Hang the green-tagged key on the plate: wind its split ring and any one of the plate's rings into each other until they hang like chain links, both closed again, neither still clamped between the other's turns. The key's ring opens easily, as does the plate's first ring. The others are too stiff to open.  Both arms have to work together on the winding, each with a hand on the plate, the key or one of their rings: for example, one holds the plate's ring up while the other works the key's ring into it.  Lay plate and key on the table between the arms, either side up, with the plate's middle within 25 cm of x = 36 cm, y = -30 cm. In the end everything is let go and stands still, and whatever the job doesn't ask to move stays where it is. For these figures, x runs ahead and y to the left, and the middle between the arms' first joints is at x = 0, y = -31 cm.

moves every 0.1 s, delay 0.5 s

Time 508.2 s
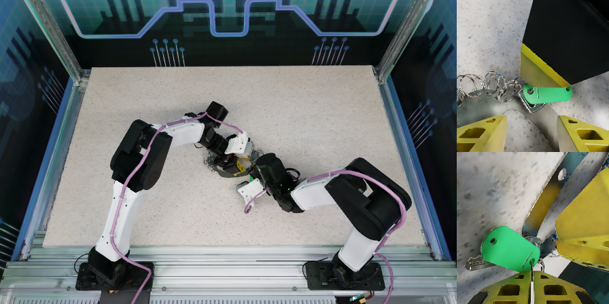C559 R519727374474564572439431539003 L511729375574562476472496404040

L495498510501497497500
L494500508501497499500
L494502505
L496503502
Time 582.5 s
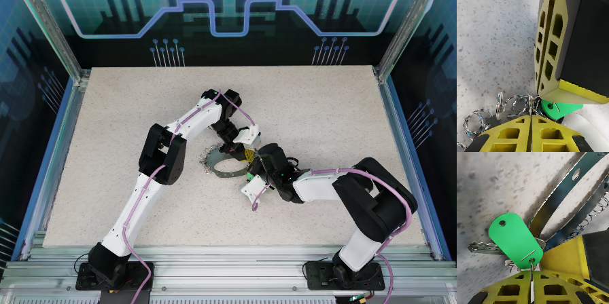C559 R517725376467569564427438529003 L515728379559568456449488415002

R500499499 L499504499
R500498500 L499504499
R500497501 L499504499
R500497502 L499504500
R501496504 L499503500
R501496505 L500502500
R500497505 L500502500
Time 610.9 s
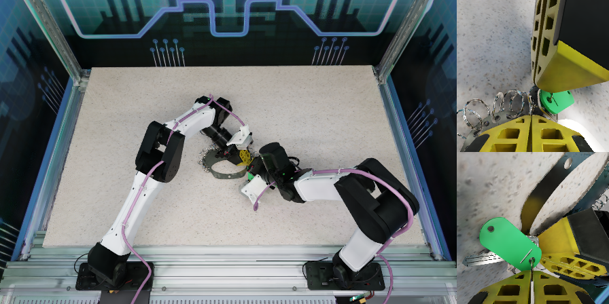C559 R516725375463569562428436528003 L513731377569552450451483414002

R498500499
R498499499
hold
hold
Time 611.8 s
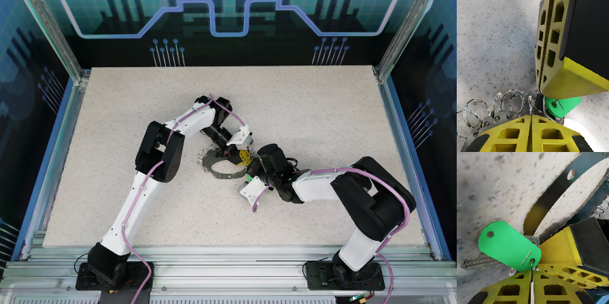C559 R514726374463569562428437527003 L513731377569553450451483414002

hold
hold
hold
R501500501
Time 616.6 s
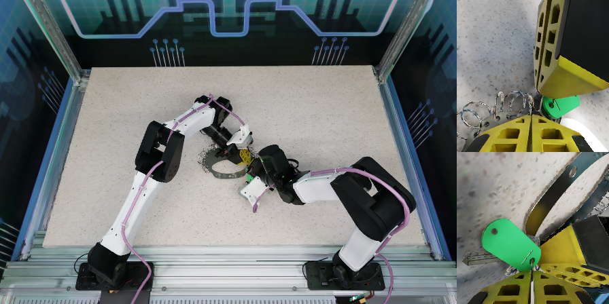C559 R515726375463568563428436527003 L513730377569552450451484414002

R507502502500502498498
R508504500499502497498
R509506499498502496498
R510508498497502496498
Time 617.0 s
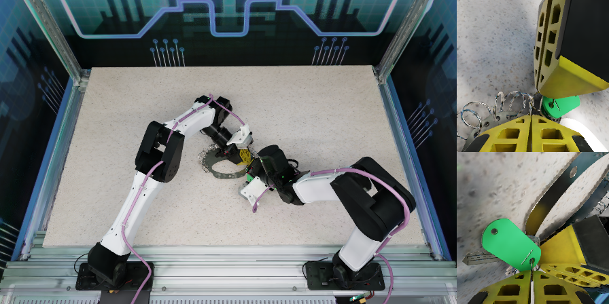C559 R515726375463568564428436527003 L513730377569552450451484414002

R511509497496502495498
R512510496496502494498
R512510496496502494498
R512510496496502494498
R512510496496502494498
R511510496496502495498
R511510496496502495498
R511510496496502495498
R510509496496502495498
R510509496496502496498
R510509496497502496498
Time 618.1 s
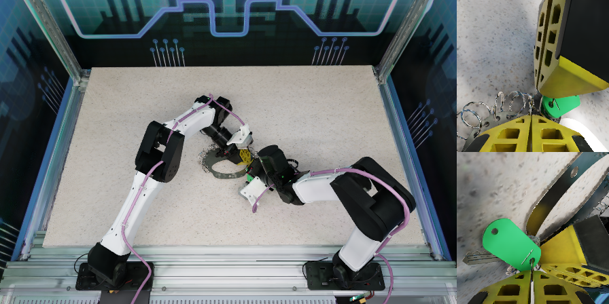C559 R515726375464568564428436528003 L513730377569552451451484414002

R510509496497502496498
R510509496497502496498
R510509496497502496498
R510509496497502496498
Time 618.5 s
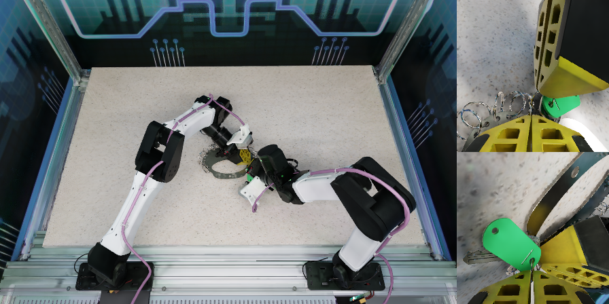C559 R515726375464569563428437528003 L513730377569552451451484414002

R510509496497502496498
R511511495496502496498
R512512494496503495498
R512512494494505498498
R512512494493508500498
R512512493492511502498
R512512493491513504498
R512513494490514505498
R512513493490514506498
R512513493491511504498
R512513493493509501498
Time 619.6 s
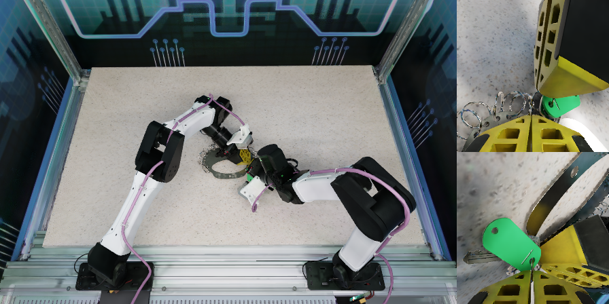C559 R515726375465569563429437530003 L513730377569552451451484414002

R512514493494507499498
R512514493494505498498
R512514493494505498498
R512514493495504497498
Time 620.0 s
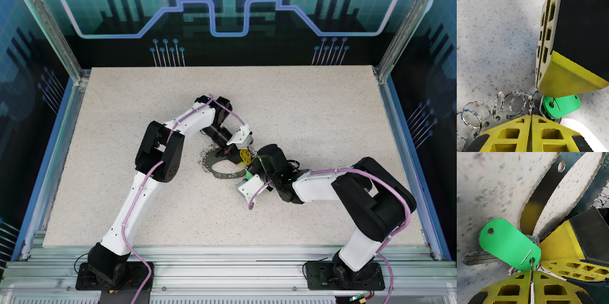C559 R515726375465569563436433538003 L513731377569552451451483414002

R512514493495504497498
R512514493495504497498
R512514493495504497498
R512514493495504497498
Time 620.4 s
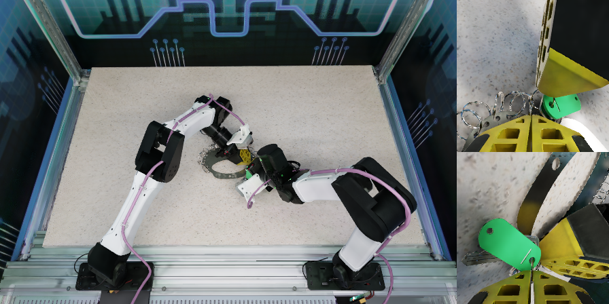C559 R516726375465569563439432541003 L513731377569552451451483414002

R512514493495504497498
R512514493495504497498
R512514493495504497498
R512514493496500493498
R512514493498496489498
R512514493500492486498
R512514493501489483498
R512514493498496490498
R512514493495504497498
R512514493492510503498
R512514493490514506498
R512514493493509501498
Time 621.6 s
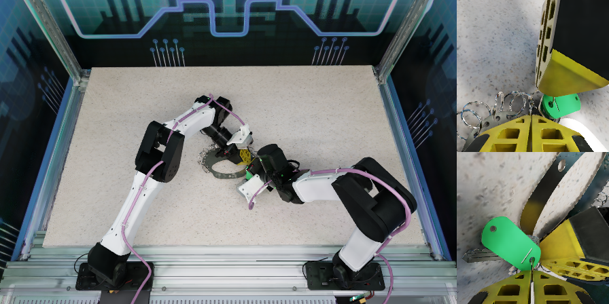C559 R516726375465569563434434536003 L513731377569552451451483414002

R512514493496502495498
R512514493499496489498
R512514493500492485498
R512514493498497491498
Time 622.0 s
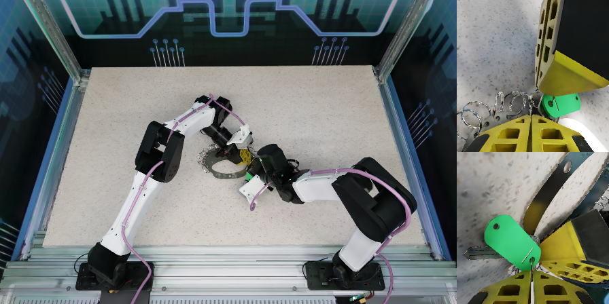C559 R516726375465569563433435535003 L513731377569552451451483414002

R512514493495504497498
R512514493492510503498
R512514493490514506498
R512514493491513505498
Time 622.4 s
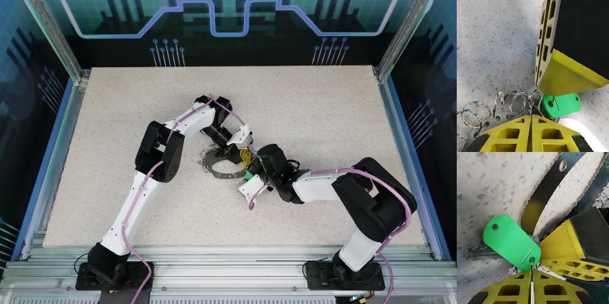C559 R516726375465569563433434535003 L513731377569552451451483414002

R512514493492510503498
R512515493493507500498
R512515493494506499498
R512515493494505498498
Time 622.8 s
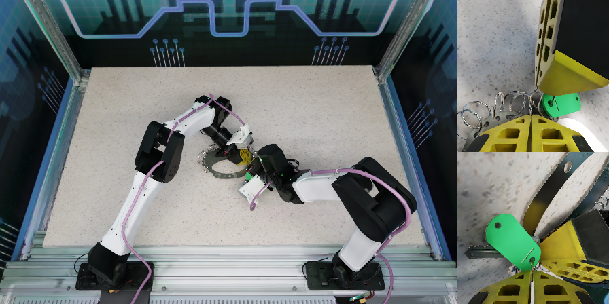C559 R516726375465569563433435535003 L513731377569552451451483414002

R512515493494505498498
R512515493494504497498
R511515493494504497498
R511515493494504497498
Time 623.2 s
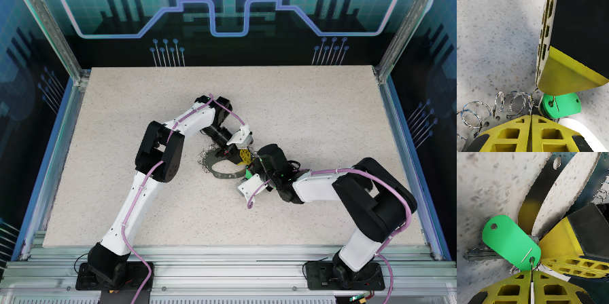C559 R516726375465569563438432540003 L513731377569552451451483414002

R512515493495504497498
R512515493495504497498
R511515493494504497498
R511515493494504497498
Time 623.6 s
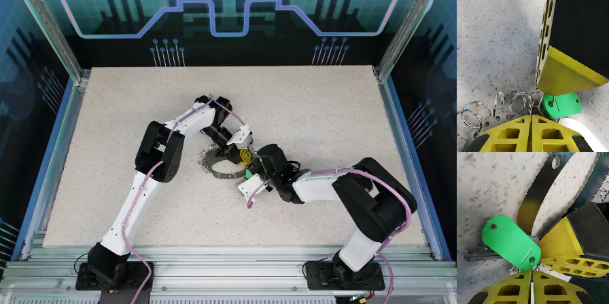C559 R516726375465569563439432541003 L513731377569552451451483414002

R512514494496500493498
R512514496498496489498
R512514497500492486498 L499500499
R513515498502489483498
R514514498500492486498 L498500498
R514514499499496490498 L498499497
R514515499495503497498 L498499497
R514514500493509502498 L499499498
R514514500491514506498 L499498498
R513514500490517509498 L499498498
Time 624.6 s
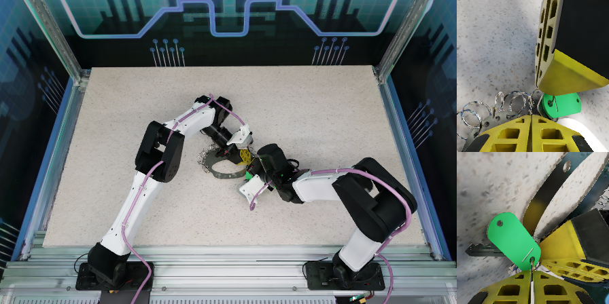C559 R516726375465570563431436533003 L513731377569552451451484414002

R514514500491515507498 L499498498
R514514500492512504498 L499498499
R514514500494509501498 L499498499
R514514500495507500498 L499498499
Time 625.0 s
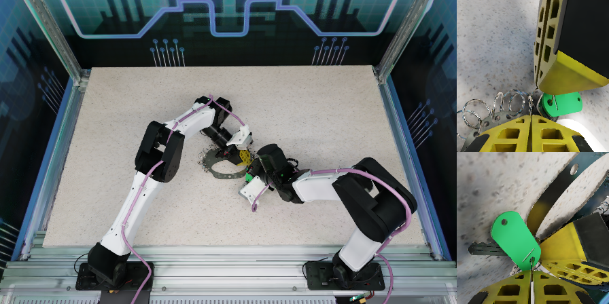C559 R516726374465570562429437531003 L513731377569552450451483414002

R514514500495507499498 L499498499
R514514500495506499498 L499498499
R514514500495506499498 L499498499
R514514500495506498498 L499498499
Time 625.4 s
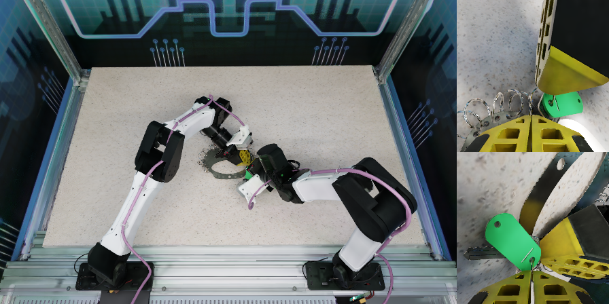C559 R516726374465570562437434539003 L513731377569552450451483414002

R514514500495506498498 L499498499
R514514500495506498498 L499498499
R514514500495506498498 L499498499
R514514500495505498498 L499498498
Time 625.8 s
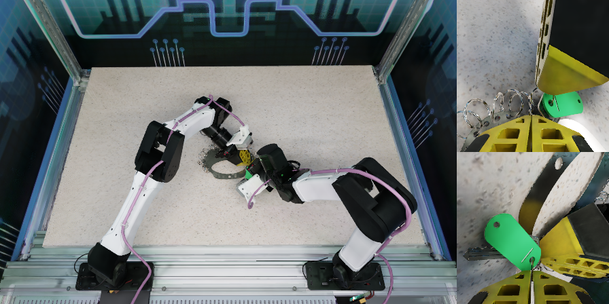C559 R516726374465570562438433540003 L513731377569552450451483414002

R514514500495505498498 L499498499
R513514500497502495498 L499498498
R513514500499498492498 L499498498
R512515501500495489498 L499498498
R512515501501493487498 L499498499
R512515501501493487498 L499498499
R512515501501494487498 L499498499
R512516501500496490498 L499498499
R512515501498499492498 L499498499
R512515501498501494498 L499498499
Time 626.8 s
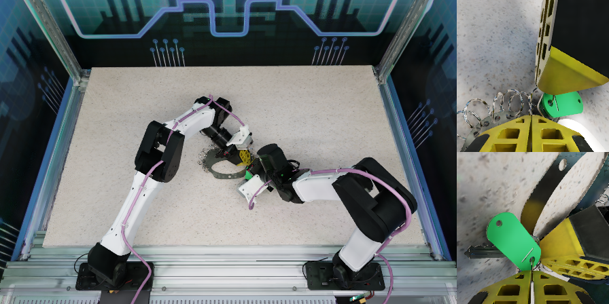C559 R516726374465570562434435537003 L513731377569552450451483414002

R512515501497502495498 L499498498
R512515501497503496498 L499498498
R512515501497503496498 L499498499
R512515501497503496498 L499498499
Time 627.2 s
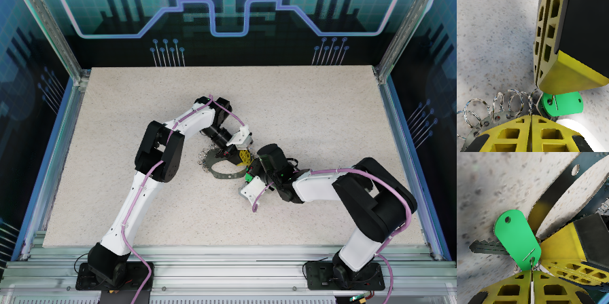C559 R516726374465570562427438529003 L513731377569552450451483414002

R512515501497503496498 L499498499
R512515501497503496498 L499498498
R512515501497503496498 L499498499
R512515501497503496498 L499498499
